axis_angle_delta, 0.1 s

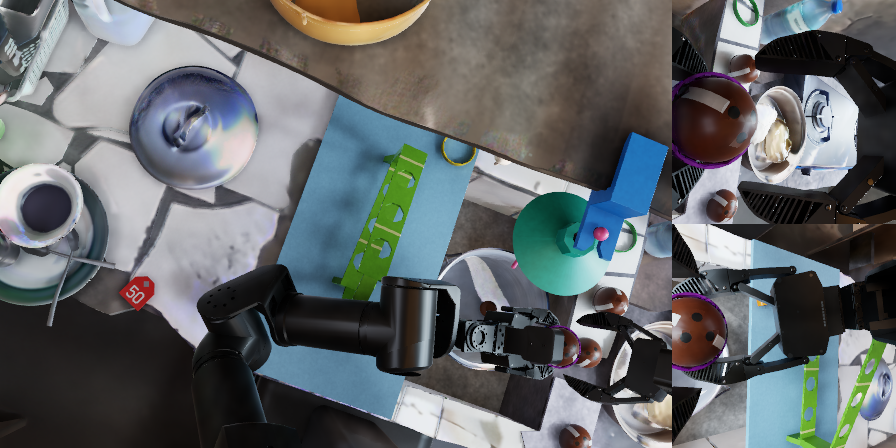R 316 -177 439, -2 69 -72, 100 3 0, 82. L 316 -170 386, 18 -84 -51, -98 -20 -2, 60. Camera 217 299 1380, 16 -7 -98, 33 -94 12

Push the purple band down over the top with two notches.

right position: -0.2 0.5 -0.4; rotation: -0.98 -0.05 0.19 3.0
left position: 0.0 0.0 0.0; rotation: 0.82 -0.37 -0.43 0.1; gripper: 1.9
